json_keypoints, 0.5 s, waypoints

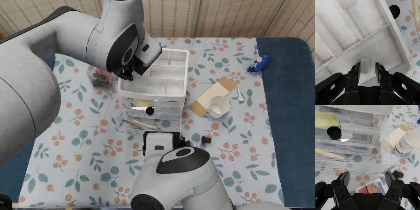R 407 -51 139, 60 -18 -78, -8 -98 16, 67. L 614 64 209, 3 3 -100, -79 61 -1, 29. Camera 223 -18 858, 39 1 -92, -1 -100 -1
{"right": {"points": [334.6, -29.9, 232.1, 410.3, -8.2, 131.7, 403.5, -93.8, 145.7]}, "left": {"points": [610.4, 60.2, 328.5, 594.8, 79.1, 208.5, 633.7, 48.9, 208.8]}}

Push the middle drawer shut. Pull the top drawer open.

{"right": {"points": [308.0, -27.0, 233.4, 382.9, -12.4, 133.8, 377.0, -84.3, 145.7]}, "left": {"points": [608.0, 56.6, 301.7, 588.6, 72.7, 181.8, 626.9, 41.7, 181.5]}}
